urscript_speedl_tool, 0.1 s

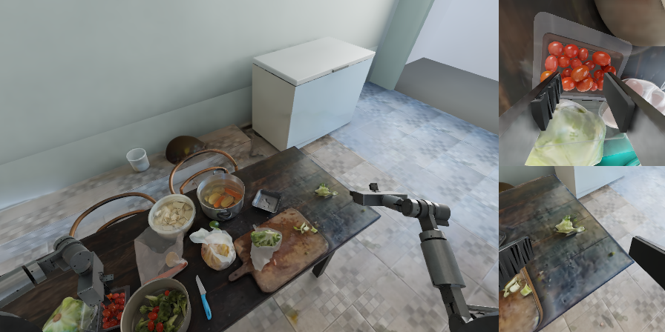R 499 825 650, -1 68 73, 100 1 1, 96. L -541 986 282, 12 97 -22, 48 -25 -84, 40. Base. Camera 1091, 0 71 71, 100 0 0

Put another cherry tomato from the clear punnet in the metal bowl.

speedl(in_tool([0.000, 0.000, 0.000, 0.00, 0.00, 0.00]), a=5) # right
rq_move(0) # right
speedl(in_tool([-0.019, -0.022, 0.039, -0.06, -0.05, 0.13]), a=5) # left
rq_move(149) # left
set_base([0.000, 0.000, 0.00])
